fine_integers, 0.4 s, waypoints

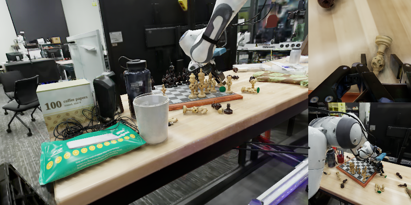R 587 -238 21, -17 -62 -76, -97 25 1, 42. Camera -70 576 275, 82 -47 -33, -52 -85 -8
58669,-23789,2082,15451,-19966,5568,4159

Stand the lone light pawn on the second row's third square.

58575,-23953,1919,15413,-20004,5632,4157
